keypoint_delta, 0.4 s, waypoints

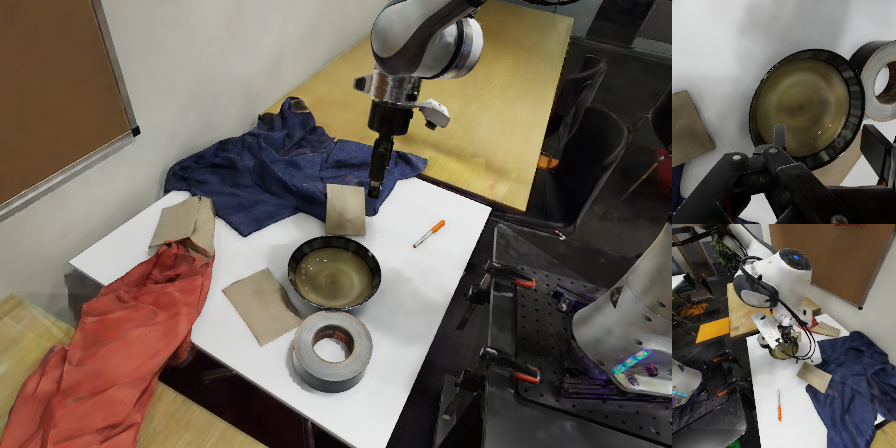R 122 496 625, -6 95 -32, -22 -32 -92, 59. Camera 731, 6 69 72, 100 -9 0

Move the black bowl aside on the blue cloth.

R478551544493496476502488489
